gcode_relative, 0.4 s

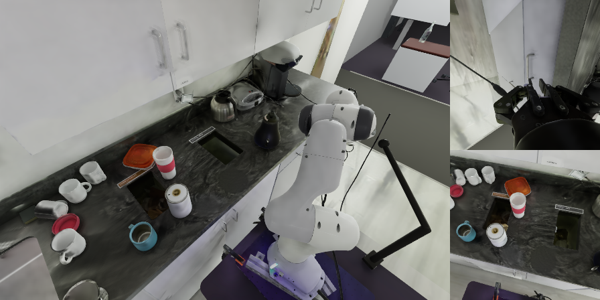R 244 -657 -51, 60 -6 -80, 80 -2 60, 25. Camera -20 357 862, 49 -47 -73, -69 -72 0

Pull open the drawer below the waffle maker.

G91 G1 X9.2 Y5.3 Z-22.3 A-0.2 B-0.3 C0.2 S24.3
